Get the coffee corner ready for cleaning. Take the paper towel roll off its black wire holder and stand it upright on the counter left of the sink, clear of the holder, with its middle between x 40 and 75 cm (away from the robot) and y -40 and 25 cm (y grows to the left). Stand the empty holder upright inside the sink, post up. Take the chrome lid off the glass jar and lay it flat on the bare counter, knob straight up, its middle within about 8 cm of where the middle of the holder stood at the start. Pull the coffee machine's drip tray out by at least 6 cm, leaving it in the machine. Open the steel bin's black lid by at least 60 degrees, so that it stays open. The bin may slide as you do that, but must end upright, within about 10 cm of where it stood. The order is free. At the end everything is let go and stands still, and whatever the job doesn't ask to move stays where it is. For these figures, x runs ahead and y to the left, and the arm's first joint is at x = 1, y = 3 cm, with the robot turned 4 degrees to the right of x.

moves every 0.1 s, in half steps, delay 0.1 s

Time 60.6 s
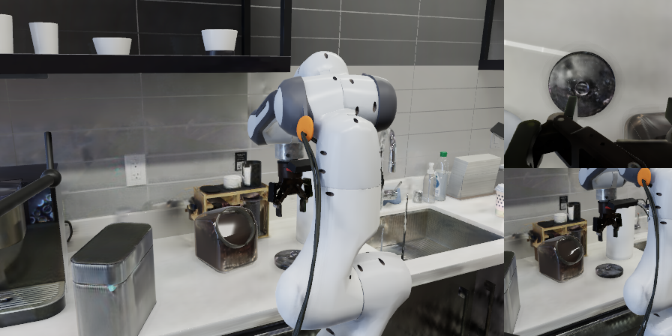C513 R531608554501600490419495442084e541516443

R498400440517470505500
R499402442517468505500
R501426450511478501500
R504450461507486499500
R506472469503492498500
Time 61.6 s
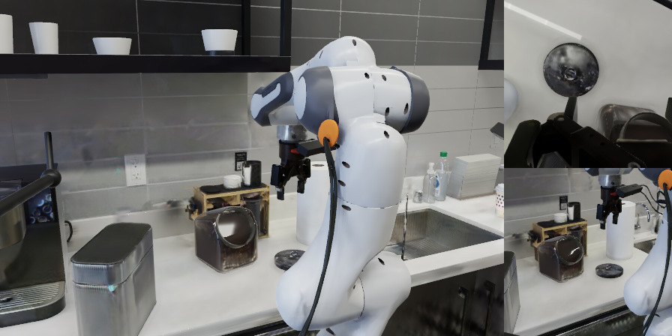C513 R530594547499600500431499428084e547513428

R504490489
R504496492
R503500498
hold
R500504503
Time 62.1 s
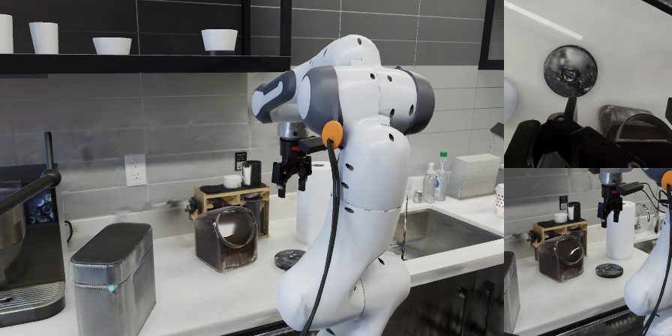C513 R531592545499600500431499428084e548513426

R498502504
R498502504
R498502504
R501502504
R501502504
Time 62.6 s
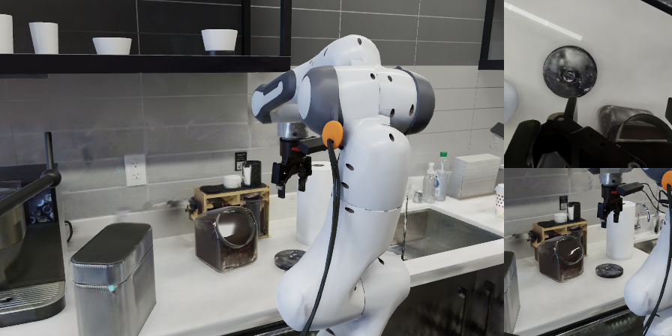C513 R530593545499600500430499428084e548513426

R501502504
R501500504
R501500504
R501498504
R501498504
R501496504
R501496504
R495496504e498500504
R483496501e499500506
R463498499499496498500e499500506
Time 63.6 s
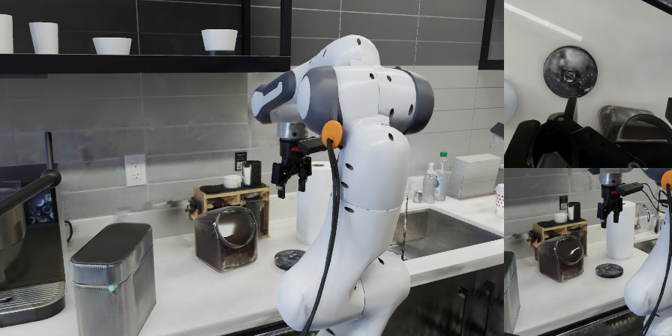C513 R530592545499600500430499428084e548513427

R437498494500492497500e502500506
R410496490500488497500e503500507
R389496483503484498500e506500508
R373494476503482498500e506500508
R361494467504480499500e509502508
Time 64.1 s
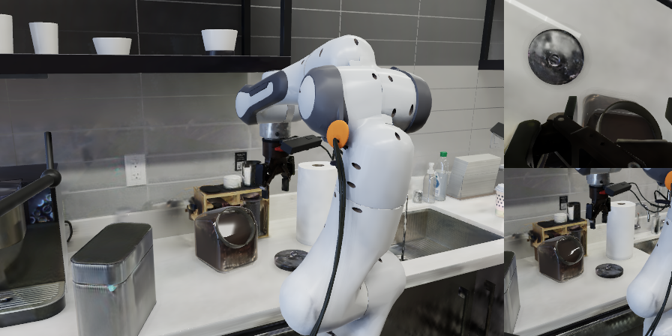C513 R514592543501600501436501423084e548513428

R348492457504478499500e510502510
R339492446506476501500e512502511
R334492433508474501500e513502513
R330492418507472502500e514502514
R328492407508472504500e515504516
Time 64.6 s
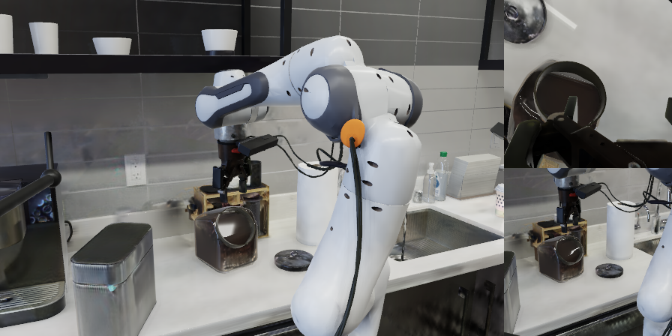C513 R482591533503600503449504414084e548513431

R330492393508470507500e516504520
R334492382508470507500e515504522
R342494373506470508500e513504526
R350496364505470509500e511504527
R362498359505472509500e507506528
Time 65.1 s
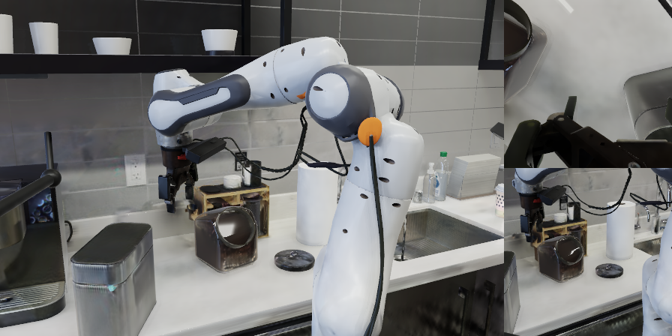C513 R450591510501600508467508406084e547514435

R377498355503472510500e505506529
R390500355503474510500e505506529
R402500358502474512500e502506529
R417502364500476510500e502506529
R433504374499478508500e501506527
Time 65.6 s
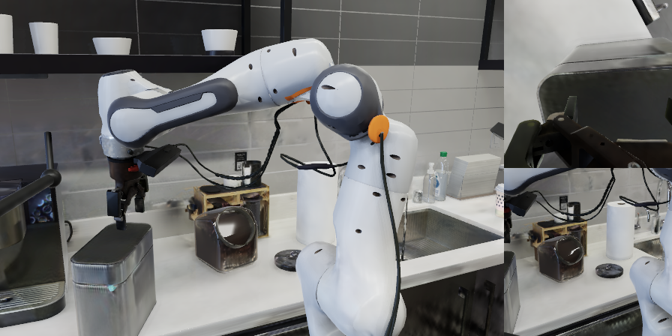C513 R427591483497599512483511402084e544514439

R446504387497482510500e501506527
R458504406496484508500e504506525
R470504427496488508500e506506523
R481502451495490507500e509504521
R490502472495494507500e514504517
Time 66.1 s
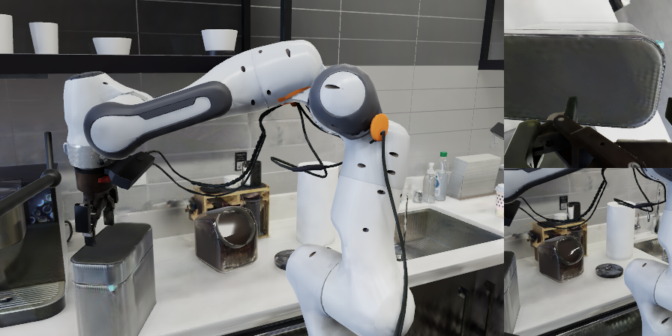C513 R419591466495599512491512401084e541515441

R496500485495496507500
R498500491495496507500
R500500490495498507500
R500500490497496505500
R498502488497496505500
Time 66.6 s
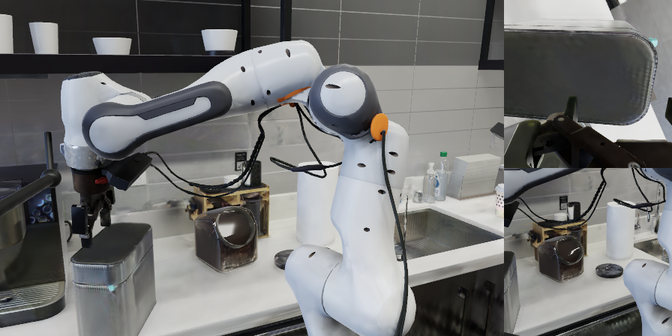C513 R418591466494599512492511401084e541515441

R500504490497496505500
R503506490
R505506493
R505504496
hold
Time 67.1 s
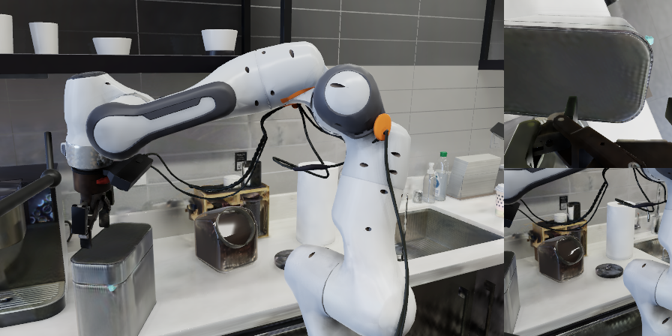C513 R419591464492599510493509401084e543515443

hold
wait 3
R498518507505502496500
R499534511507504492500
R497546515508504491500
R497550518510504490500
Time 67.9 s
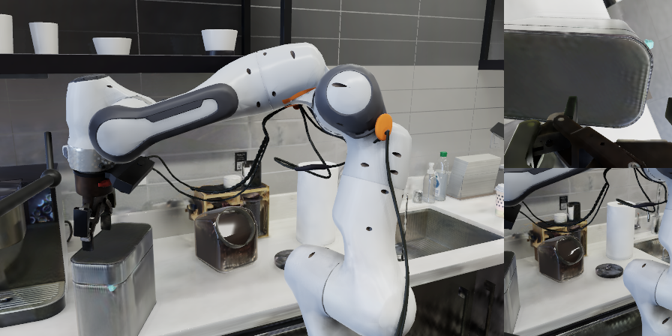C513 R419594465493599511493510401084e543515443

R494544518510504490500
R493530513507502492500
R493516511506502495500
R493506508
R495502507
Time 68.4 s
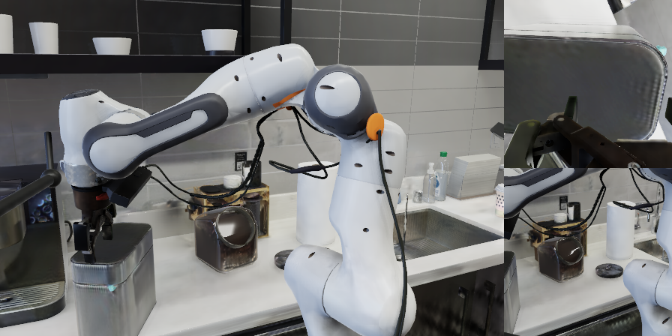C513 R419600466497599514492514401084e539515440

R496504508
R495508509
R496510511
R496514511
R497516510
R499518508
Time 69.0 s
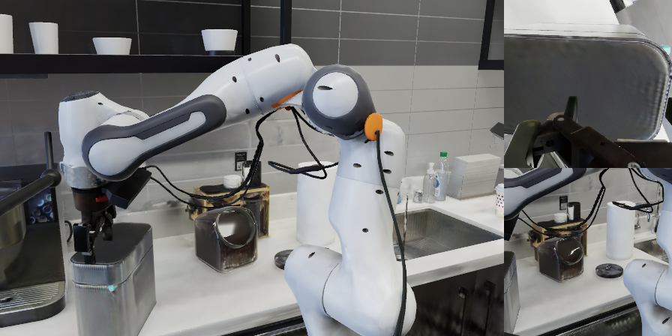C513 R419601467497599515492514401084e538515440

R499518508
R499518508
R499516508
R499516508
R498514507
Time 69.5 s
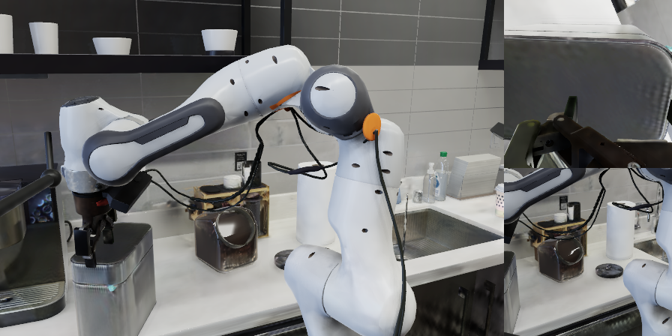C513 R419602467497599515491515401084e538515440

R499514506
R501514507
R501514507
R501514507
R501514507
R501514507
R501514507
R501514507
R502514506
R502514506
R502514506
R502514506
R502510509
R502508512
R503504513
R502502516
R502500519
R503500523
R503500526
R502498529
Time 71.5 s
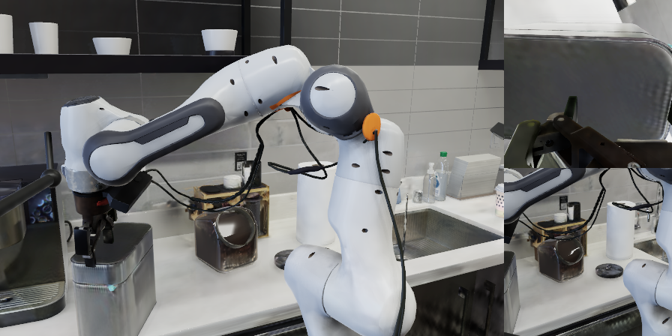C513 R419602468497599515491514401084e538515440

R502496532
R503492533
R502488534
R502486534
R502482534
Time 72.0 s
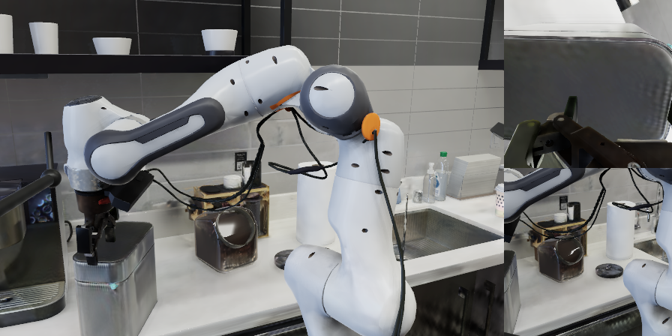C513 R419602470497599515490514402084e538515440

R502480534
R502478534
R503478533
R505476535
R506476533
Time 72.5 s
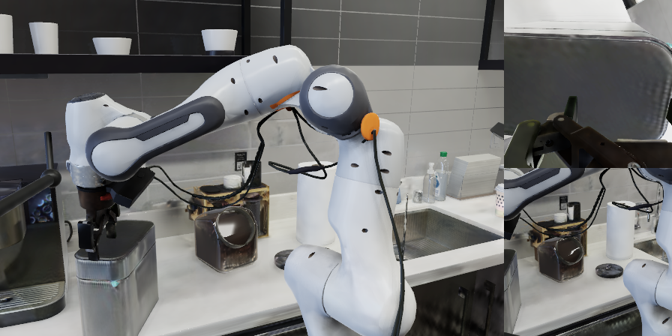C513 R419601473496599515490514402084e538515440

R507476535501496494500
R509476534501496494500
R509476534501498494500
R511476532499498493500
R510478522499498493500
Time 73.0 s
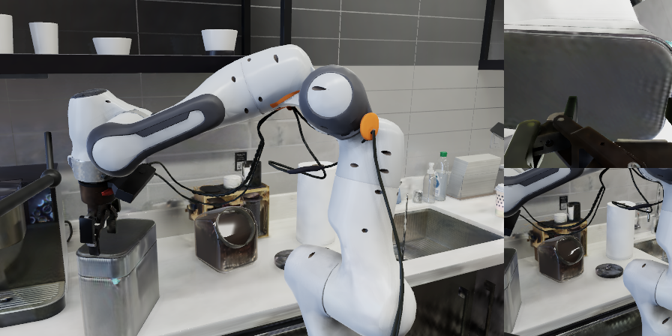C513 R418599476495599515490515402084e538515441

R509482508499496493500
R507486497499496493500
R508484491515496493500
R509480485528496493500
R509482485525498493500
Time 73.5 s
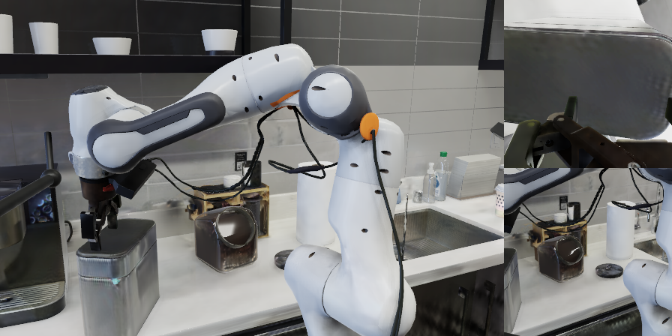C513 R418596478495598521492520402084e538515441

R513490487515500496500
R519496498505502496500
R522498508
R521496507
R520496502
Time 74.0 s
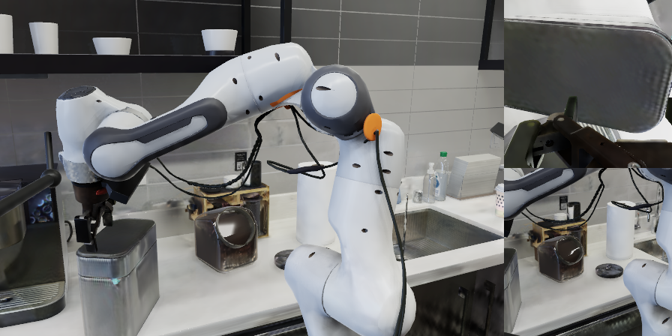C513 R417596476495596527492527404084e538515440

R517496499
R512498498
R506500498
hold
hold
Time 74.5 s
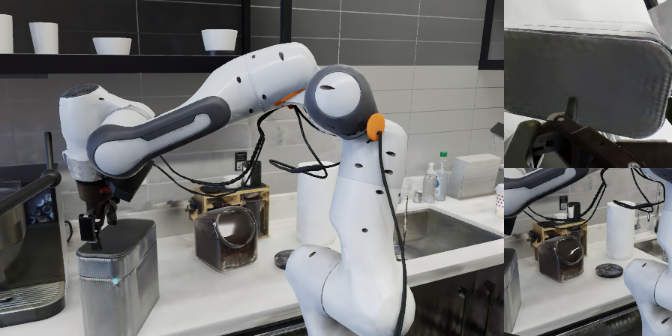C513 R419595476496596527492526404084e540515440

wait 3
R495506494502502499500
R493512488502504499500
R493522488503504498500
R494528492506504495500
R492530499506504495500
R491528505507504497500
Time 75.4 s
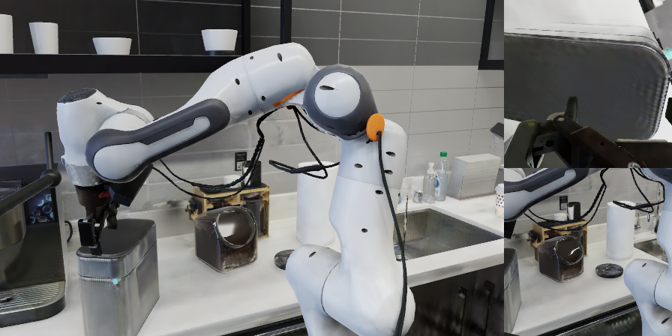C513 R420598474499596528491527404084e539514439

R489518506507502499500
R487512506
R486506508
R486504511
R487504516
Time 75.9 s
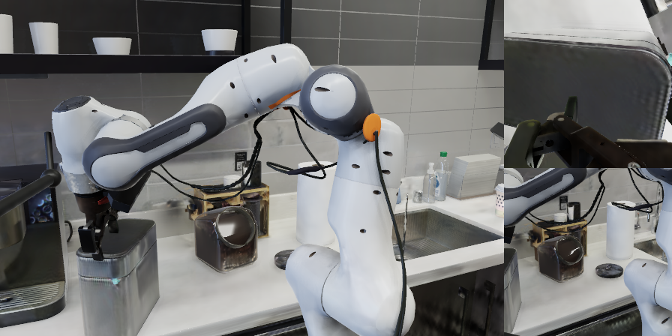C513 R421600475501595530491530405084e537514438

R487504518
R486498521
R485494520
R485488520505500503500
R485484522505500503500
R484478525507500502500
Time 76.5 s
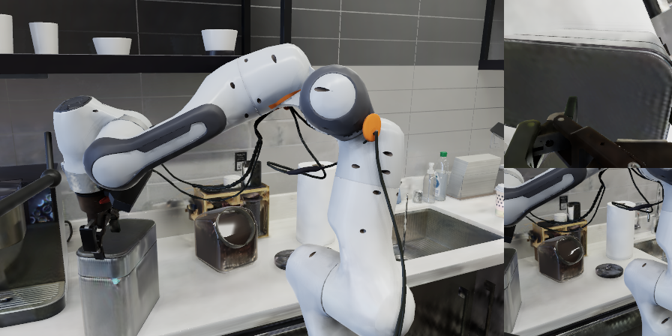C513 R421600476501595530491530405084e537514438

R486474527507500502500
R486470527507500502500
R488470527507500502500
R491468527507502502500
R493468526508502501500
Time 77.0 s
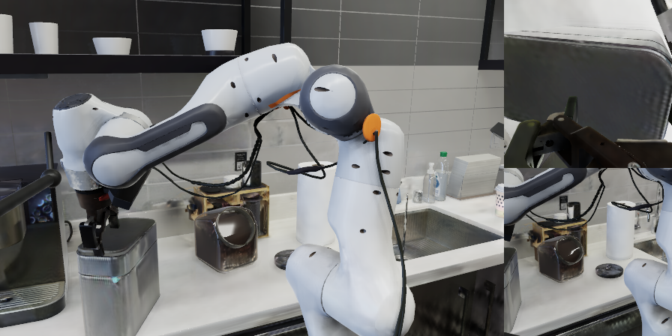C513 R420598478500595533491532406084e537514438

R493472523506502501500
R495476519
R495480517
R495482517
R494482515
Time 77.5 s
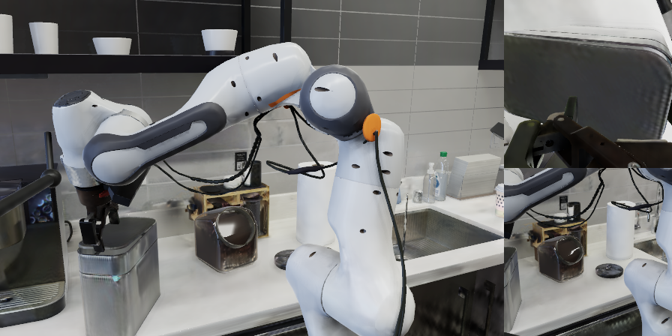C513 R420596479500594534491534406084e538514438

R494482515
R496486514
R496490511
R498496507
R498500504
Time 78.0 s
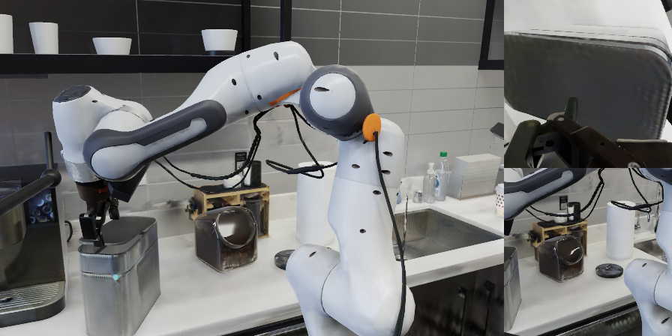C513 R420594481500594535490534407084e537514438

R498504501
R498504501
R498504501
R498504501
R498504501
R498504501
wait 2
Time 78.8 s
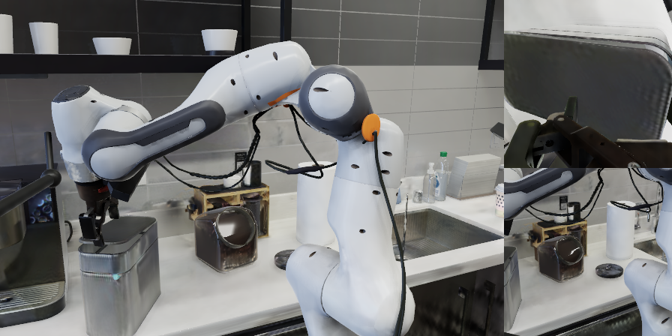C513 R419594481500594535490535407084e537514438

hold
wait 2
R493502498501496514500
R486506496504492527500
R485506497514486537500
R493508488521484542500
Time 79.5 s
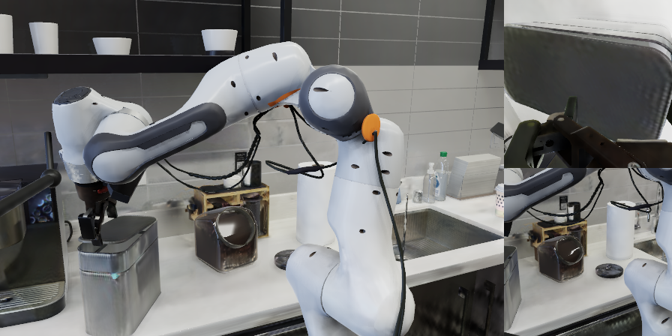C513 R417594483493591540491539409084e539514439

R502508480525482541500
R508508471528482539500
R510508474524486530500
R513506477519488523500
R511496481511492517500
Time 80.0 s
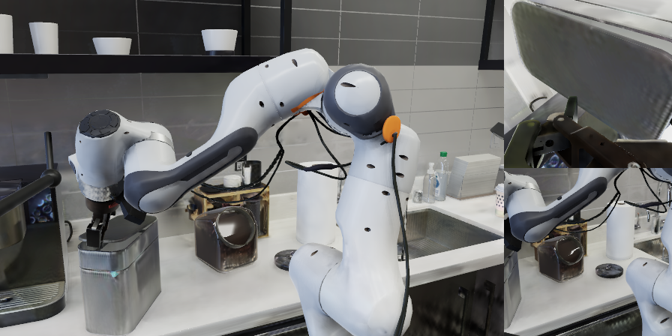C513 R416594486475578557492557418084e548515441

R508484484506494513500
R507466487500496510500
R507450489497498510500
R507430497497498510500
R509412505498498507500
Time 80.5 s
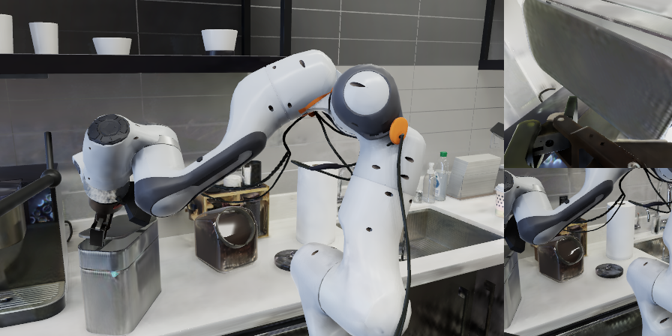C513 R416590486471576559491559420084e552515442

R513402513
R514400517
R516402523498500501500
R516406526500500500500
R515412532501502494500
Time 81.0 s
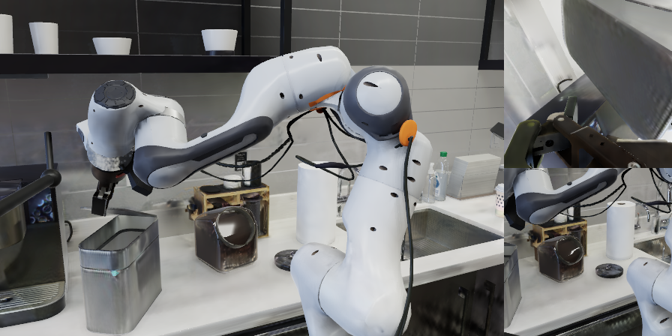C513 R417572493470574560490560421084e555516444

R516416536499504493500
R514422543498508488500
R512426550499510486500
R508434558500512484500
R504440563499514483500
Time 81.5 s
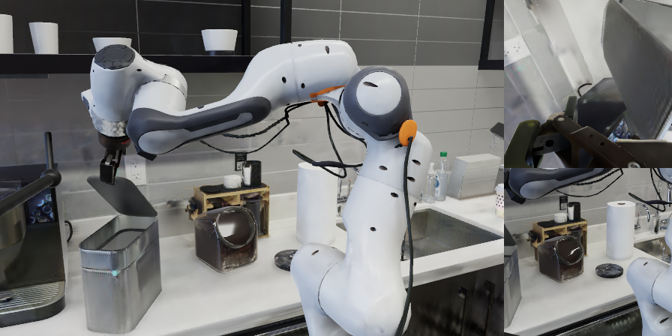C513 R421558503477575562491562422084e553516443

R501448568501514482500
R499452572501514482500
R499458575500512484500
R498460578500512487500
R499466582500508490500
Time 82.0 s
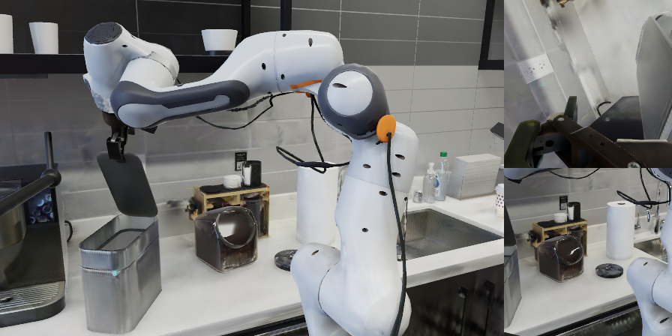C513 R423549518490576564491563423084e544515440

R501468584501506494500
R497478557
R491486530
R482490481
R476490445
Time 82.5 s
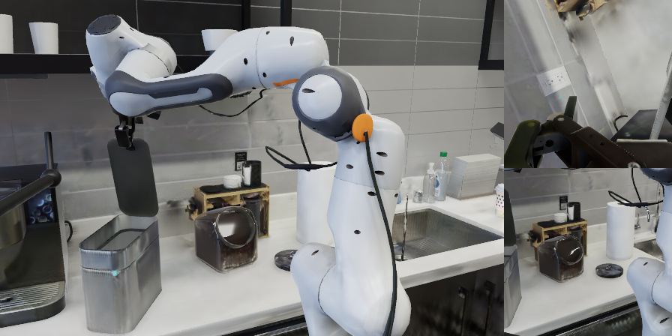C513 R425545529496576565491565424084e537514438

R476488422
R481490415
R488490420497502505500
R495492443497502505500
R500494452497502505500
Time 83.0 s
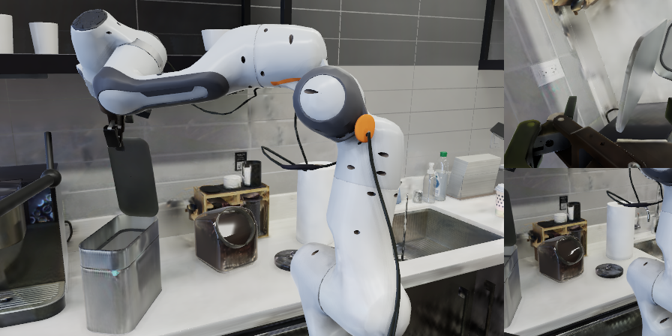C513 R421544519495576565493565424084e537514437

R501494456497502505500
R501494456498502507500
R501494456498502507500
R501494456498502507500
R502496458498502507500
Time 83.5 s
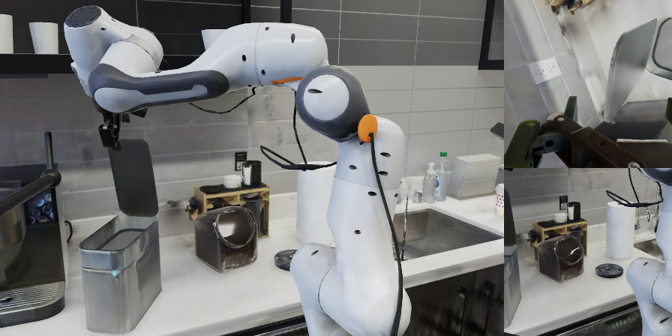C513 R421543515495576565493565424084e537514436

R502496458498502507500
R502498460498502507500
R501500466497502505500
R503500472497502505500
R504500476497502505500
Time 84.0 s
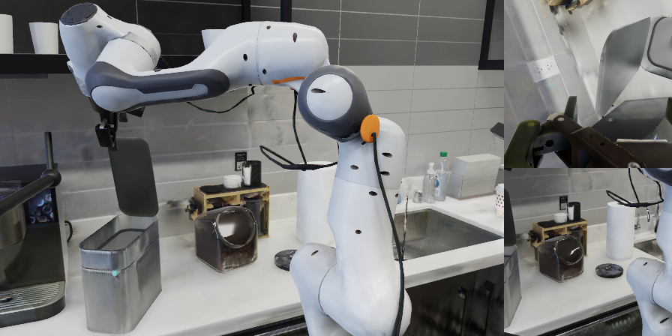C513 R420542512496576565493565424084e537514436

R503500478498502507500
R503500478498502507500
R503500478498500507500
R504500479497500505500
R503504485
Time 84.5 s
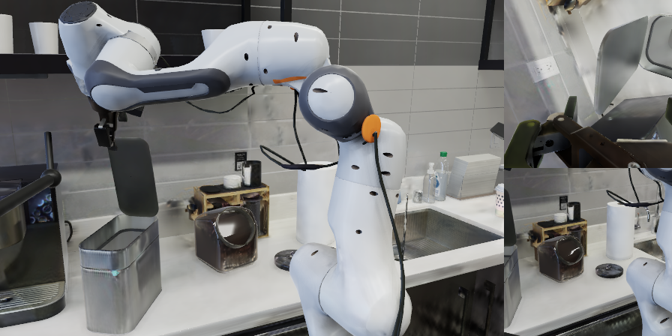C513 R420541510495576565491564424084e538514436

R504506492
R503508498
R503506500
hold
hold
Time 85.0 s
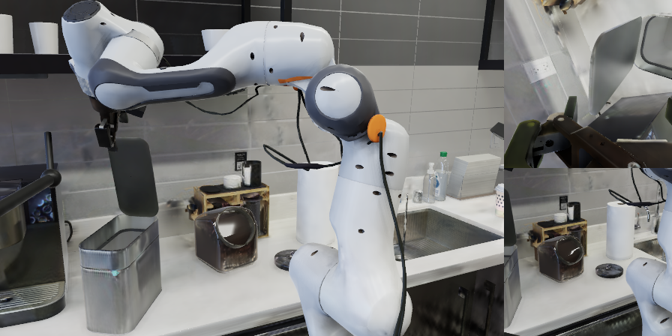C513 R421542509494577564491563423084e540514437

R496498501
R496498501
R496498501
R497498502
R497498502
R497498502
R497498502
R497498502
R494500499e495500497
R487502490495502504500e487498487
R474508477491506507500e477498477
R458520464482510512500e460498466
R439538456474514516500e439498456
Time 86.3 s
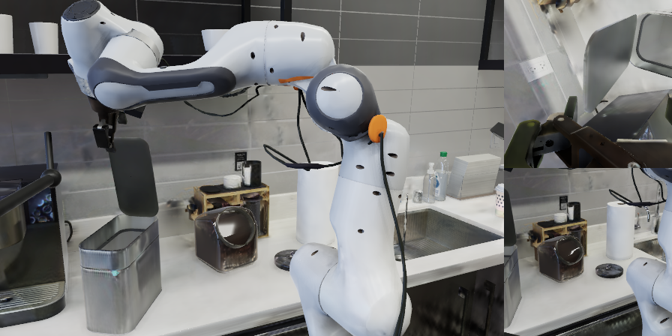C513 R420543505492579561488560421084e538514436

R420556454467520519500e418502455
R401578456459524520500e397510464
R386600463452526520500e384518480
R376614473445528521500e376526499
R374620486439530523500e378534521
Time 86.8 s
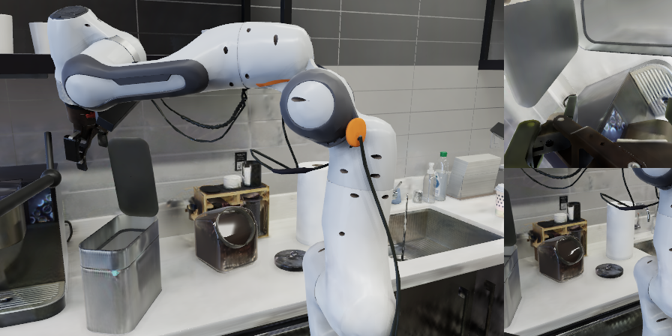C513 R405558494487591539472534410084e527515432

R378616498438532524500e386540540
R384606508436534526500e400544557
R396590517437534527500e417544569
R409568521442532526500e434542571
R425544521452526523500e450536563
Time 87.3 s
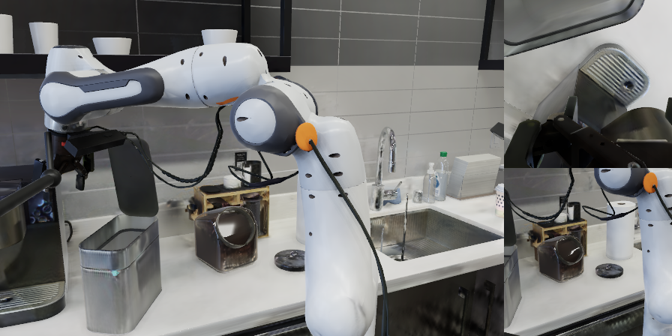C513 R388579492478597506452495412084e512520437

R444522517465520517500e466528547
R460506511477512513500e477520532
R471496505486508508500
R478492502491504507500
R481492502494504505500
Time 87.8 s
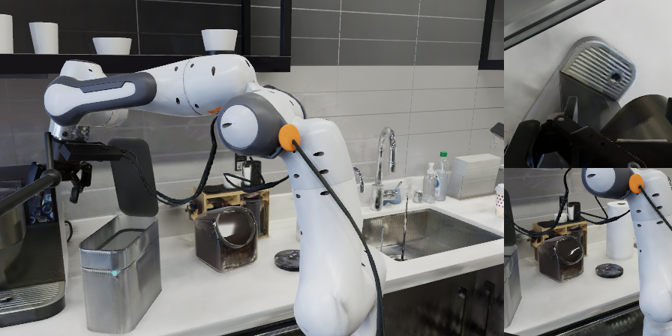C513 R383582494473596495447481418084e508523442

R485496504494502505500
R487498506494502505500
R488500507495502504500
R491502507
R493502503
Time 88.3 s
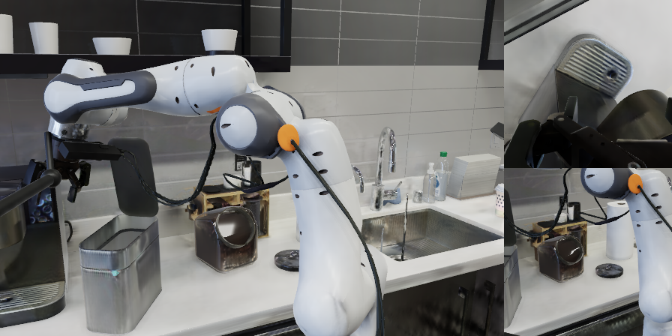C513 R381582494471595493446478419084e508524443

R496500501
hold
hold
hold
hold
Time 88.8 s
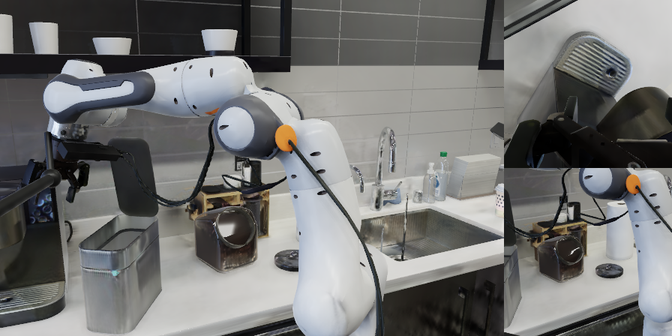C513 R380582495470595493446477419084e507524443

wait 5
R495526491508514501460
R488552482518528503460
R488578472527540502460
R492590458531544501460
R499590454532546502460
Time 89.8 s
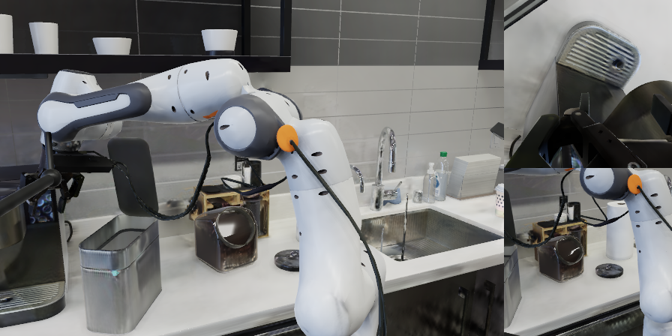C513 R375590493468595507435483426052e506524441

R504586461534548504465
R508582468532548505475
R508580471532548505485
R504580473532548505495
R496582475532548508500
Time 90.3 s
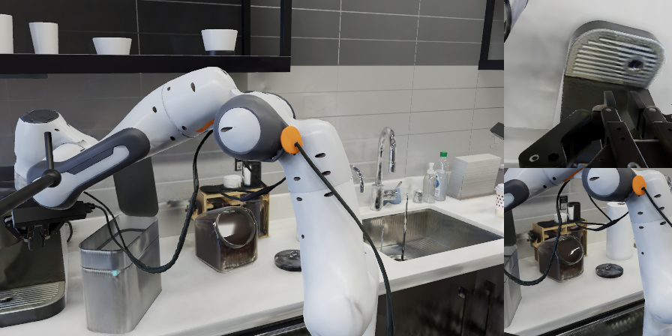C513 R373606486473590535416495446017e503524436

R488584484529544508500
R482586494528540506500
R481582515524532504500
R479576532520528502500
R476568553516520500500
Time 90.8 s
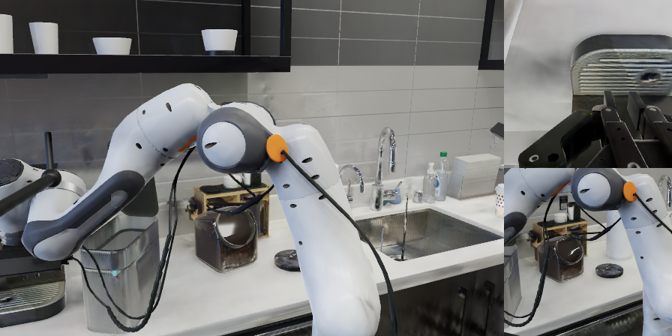C513 R371623482479583552406497465017e495529433

R471562567513514500500
R469560573512508498500
R465562574510506500500
R463556563507502502500
R467552555507502502500
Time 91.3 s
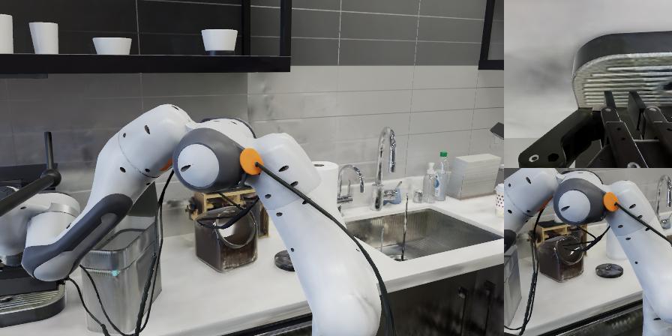C513 R368635493483582555404499471017e487536435

R473540540507500502500
R478528527507500502500
R482520517507500502500
R487516513
R490514510
